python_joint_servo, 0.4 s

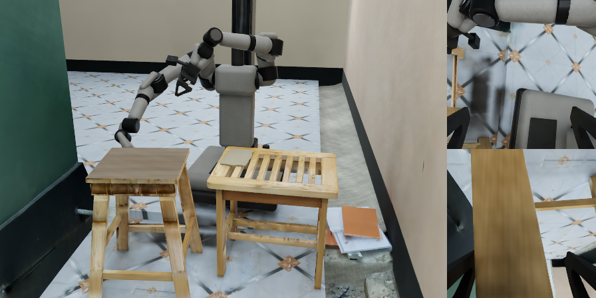R joints -56 42 -64 -56 -100 -26 3, 586 -337 -227, 60 8 -80, -7 100 5, 79. L joints -100 17 -59 -78 75 64 -54, 393 -152 127, -20 -62 -76, -93 -13 35, 90. Camera 2079 452 510, -91 -23 -34, -24 97 0
right.servo_j([-0.976, 0.735, -1.114, -0.973, -1.739, -0.452, 0.053])
right.gripper.move(0.079)
left.servo_j([-1.746, 0.291, -1.025, -1.359, 1.311, 1.115, -0.939])
left.gripper.move(0.090)

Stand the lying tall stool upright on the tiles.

right.servo_j([-1.099, 0.995, -1.268, -1.301, -1.550, -0.463, -0.095])
right.gripper.move(0.080)
